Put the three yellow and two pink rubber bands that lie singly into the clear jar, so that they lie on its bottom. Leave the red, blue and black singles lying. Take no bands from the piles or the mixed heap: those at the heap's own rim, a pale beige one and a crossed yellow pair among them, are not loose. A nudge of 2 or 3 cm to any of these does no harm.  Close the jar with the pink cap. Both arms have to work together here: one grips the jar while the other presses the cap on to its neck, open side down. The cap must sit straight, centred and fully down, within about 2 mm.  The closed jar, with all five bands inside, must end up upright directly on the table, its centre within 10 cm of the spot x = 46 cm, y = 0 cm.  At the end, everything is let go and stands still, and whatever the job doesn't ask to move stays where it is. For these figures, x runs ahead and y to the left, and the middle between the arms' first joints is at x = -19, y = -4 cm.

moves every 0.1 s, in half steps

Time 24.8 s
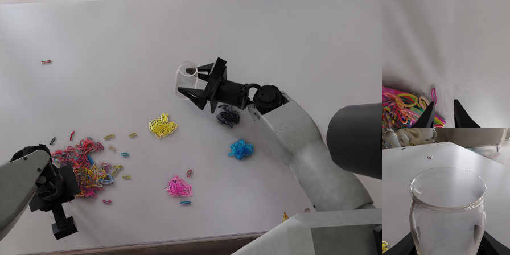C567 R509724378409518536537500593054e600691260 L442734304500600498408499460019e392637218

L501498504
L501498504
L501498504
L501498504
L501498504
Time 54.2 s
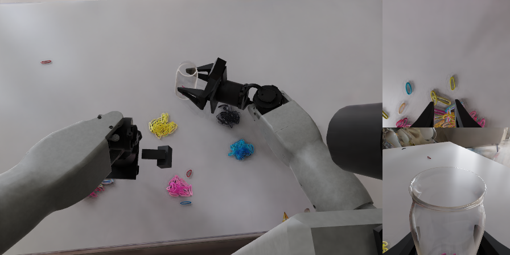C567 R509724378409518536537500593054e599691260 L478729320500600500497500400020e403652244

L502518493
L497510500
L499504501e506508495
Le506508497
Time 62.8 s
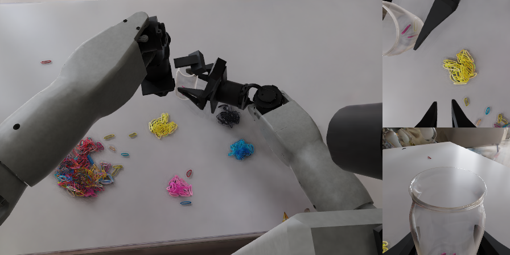C567 R509724378409518536537500593054e600691260 L496710359514599500515498401014e423659273

L459516478500496508507
L459524475502494509507
L456536467501494510500
L469530469498496507500
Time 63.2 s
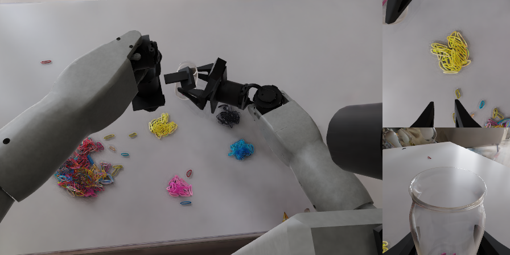C567 R509724378409518536537500593054e600691260 L491716352509600499518497402020e419659268

L466528477500496508500
L465528483502496509500
L465530483502496509500e494512470
L471524483500496506500e499514472
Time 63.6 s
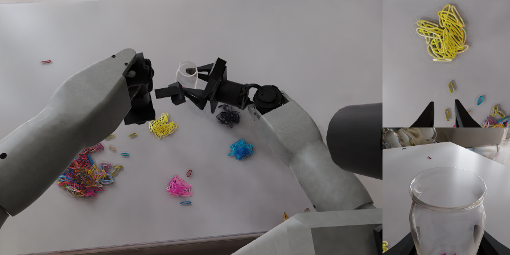C567 R509724378409518536537500593054e600691260 L485722349503600500520499402020e417660263

L484524485498496504505
L489518494501498504505
L492512500
L491504505
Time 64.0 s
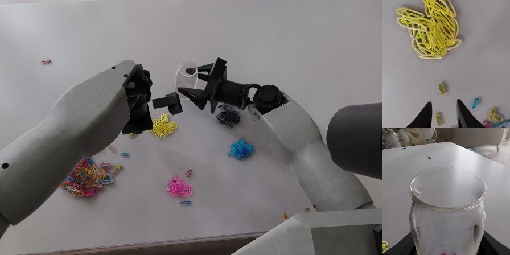C567 R509724378409518536537500593054e600691260 L483728345501600498521498402024e418662260

L494502505e512514489
L494502508e513518488
L500510503
L504514496
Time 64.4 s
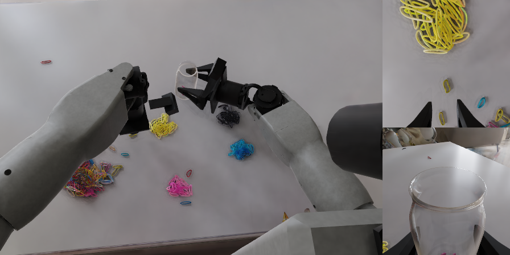C567 R509724378409518536537500593054e600691260 L481730346499600499522500403024e419664258

L499510501
L498500507
L500494508e510510496
L501490510e510510496
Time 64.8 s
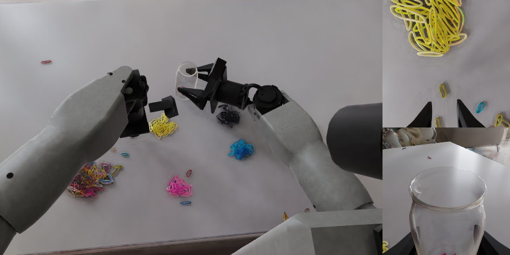C567 R509724378409518536537500593054e600691260 L480731346500600499522499403024e420665257

L503494506
L503496503
L500494506
L497492508
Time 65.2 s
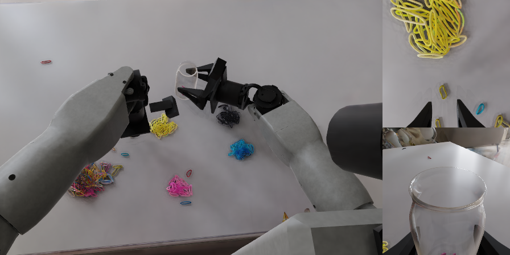C567 R509724378409518536537500593054e600691260 L481732345500600499522499403024e421666256

L498494504
L498496504
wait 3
L496512498
L493522498
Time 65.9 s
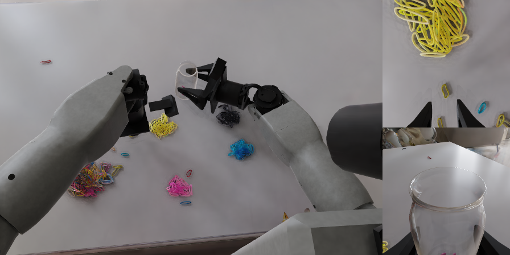C567 R509724378409518536537500593054e600691260 L481731346500600500522500402024e421666256

L494520497
L499522493
L503520494e520522487
L502522496e525524486
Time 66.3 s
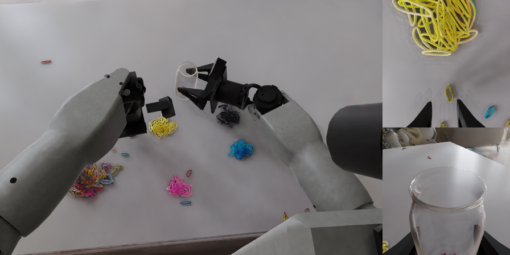C567 R509724378409518536537500593054e600691260 L479735347500600501522501403024e422668255

L506518492
L508516490
L504512496
L503512497
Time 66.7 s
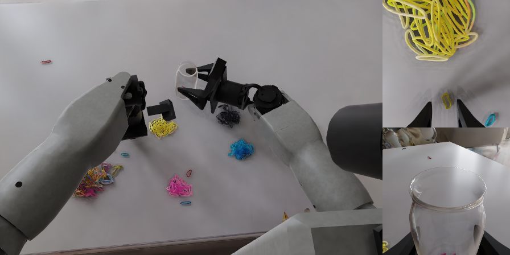C567 R509724378409518536537500593054e600691260 L479737346500600500522500402024e425670253

L502512496e520518490
L503512497e522520488
L507516493
L508514490497500500495
